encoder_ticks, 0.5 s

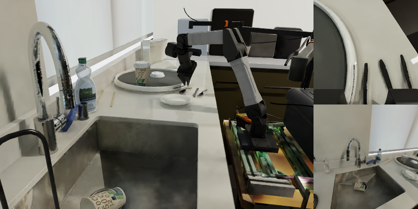R joints -32 118 111 -74 36 80, 323 -279 43, -21 -55 -81, -91 41 -4, 18. Camera 280 972 403, 15 -92 -36, -99 -16 1
1680,3396,3309,1204,2452,2955,18

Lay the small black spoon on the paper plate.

1671,3361,3245,1277,2429,2942,18
